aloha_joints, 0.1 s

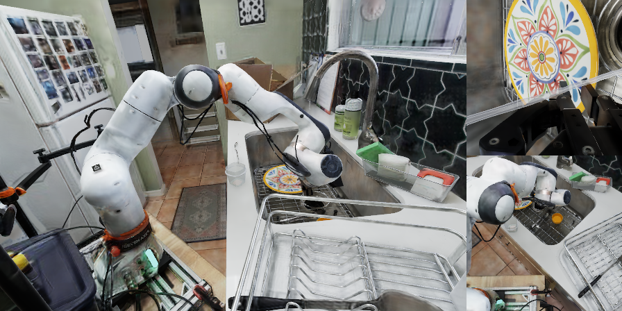R joints -19 44 -16 -100 79 118 133, 643 -221 118, 51 57 -65, -42 -49 -76, 20. Camera -124 -642 697, 61 66 -44, 69 -72 -12
[-0.324, 0.775, -0.279, -1.743, 1.383, 2.061, 2.322, 0.23]

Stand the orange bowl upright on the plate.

[-0.316, 0.772, -0.283, -1.751, 1.361, 2.086, 2.346, 0.23]
